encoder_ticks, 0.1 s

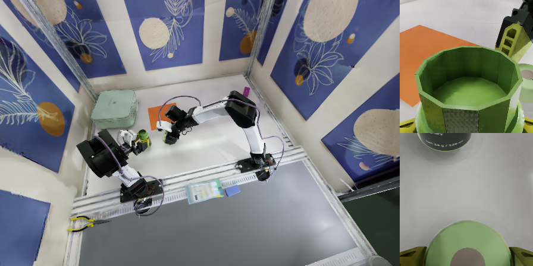R joints 56 117 78 -13 -15 -16, 249 146 46, 10 64 -77, 98 -19 -3, 46. L joints 30 83 19 0 77 61, 255 260 81, 57 -80 -21, -81 -59 5, 50. Camera -272 89 813, 55 -14 -83, -25 -97 1
2690,3380,2933,1901,1874,1862,46,2387,2990,2265,2045,2924,2744,50

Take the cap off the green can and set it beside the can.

2705,3436,2952,1953,1902,1881,2,2399,3032,2254,2085,2960,2787,10
